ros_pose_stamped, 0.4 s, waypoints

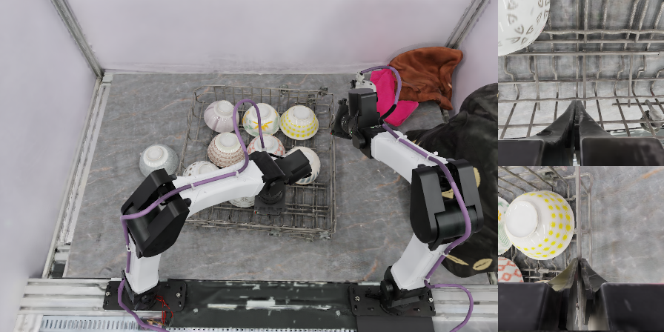R 466 -195 107, 76 11 -64, -7 -96 -26, 5. L 203 -8 69, 18 -6 -98, -7 -100 5, 0. Camera -143 26 978, 48 2 -88, 2 -100 -2
right_pose: {position: {x: 0.4662, y: -0.1950, z: 0.1066}, orientation: {x: -0.900, y: 0.090, z: -0.413, w: 0.105}}
right_gripper: {position: 0.0052}
left_pose: {position: {x: 0.2034, y: -0.0078, z: 0.0694}, orientation: {x: 0.995, y: -0.032, z: 0.094, w: 0.027}}
left_gripper: {position: 0.0000}

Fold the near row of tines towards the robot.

right_pose: {position: {x: 0.4670, y: -0.1950, z: 0.1066}, orientation: {x: -0.900, y: 0.090, z: -0.414, w: 0.102}}
right_gripper: {position: 0.0000}
left_pose: {position: {x: 0.1994, y: -0.0059, z: 0.0694}, orientation: {x: 0.998, y: -0.033, z: 0.047, w: 0.028}}
